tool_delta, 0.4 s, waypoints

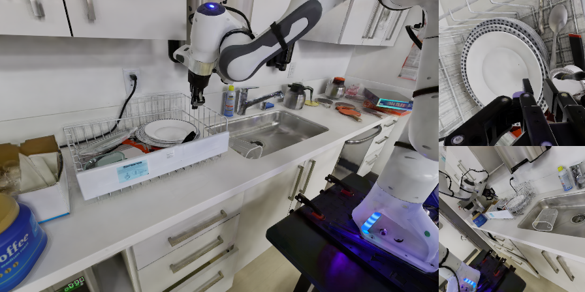R -75 269 778, -15 88 44, 30 47 -83, 20. Camera 1252, 4 50 87, 100 -7 0

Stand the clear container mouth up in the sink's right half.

R670541511479487474499
